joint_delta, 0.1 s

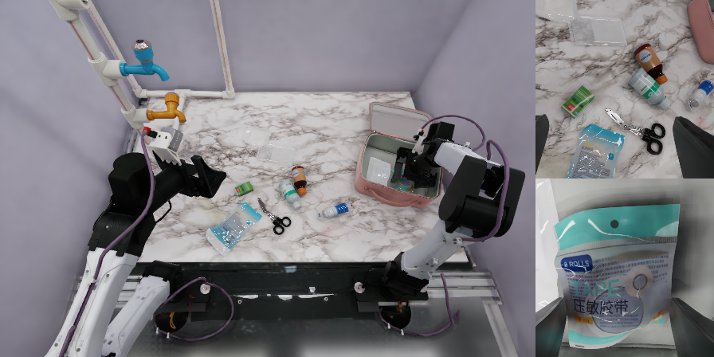R joints -22 103 64 -31 -3 -5, 335 -427 33, 33 -6 -94, -26 -96 -3, 74. L joints -12 38 45 -24 21 -16, 237 188 274, 79 -54 -29, -42 -83 37, 89. Camera -110 44 852, 49 -1 -87, -1 -100 0

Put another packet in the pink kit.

R499521476601513515473
